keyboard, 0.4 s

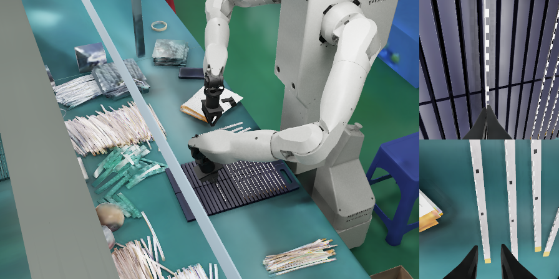R 7 1494 1711, -4 99 -10, 35 -8 -93, 22. L 20 1517 1397, 29 95 12, 89 -31 33, 1. Camera 1556, 0 68 73, 100 0 0

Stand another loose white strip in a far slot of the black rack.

R> d4 f19 w8 i5 q3 l2 L> x1
